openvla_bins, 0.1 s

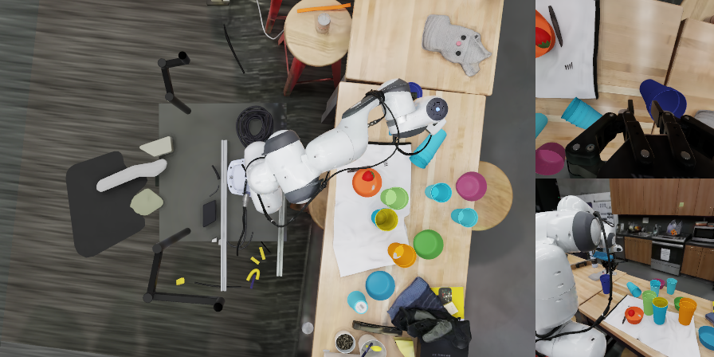R 502 -239 1778, 0 -10 99, -2 -99 -10, 32. Camera 2015, -2 0 -100

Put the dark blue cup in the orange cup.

131 123 130 128 128 128 93
